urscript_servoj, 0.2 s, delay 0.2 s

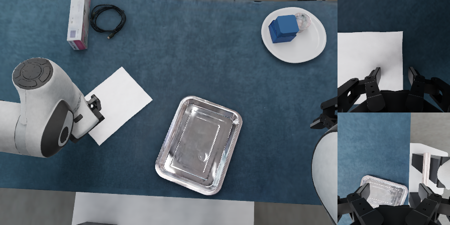R joints -3 -42 -6 -155 -4 111 38, 312 -302 298, -4 2 -100, -100 -2 4, 85. L joints -9 12 3 -156 -3 167 84, 391 216 19, -1 0 -100, -75 67 1, 50. Camera 208 -41 794, 29 3 -96, 9 -100 0
servoj([-0.0550, -0.7324, -0.0989, -2.7047, -0.0616, 1.9379, 0.6609]) # right
rq_move(0) # right
servoj([-0.1519, 0.2068, 0.0549, -2.7216, -0.0497, 2.9195, 1.4619]) # left
rq_move(104) # left

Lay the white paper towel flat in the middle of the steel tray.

servoj([-0.0550, -0.7324, -0.0989, -2.7031, -0.0616, 1.9379, 0.6631]) # right
servoj([-0.1501, 0.1893, 0.0552, -2.7314, -0.0479, 2.9164, 1.4611]) # left
rq_move(105) # left
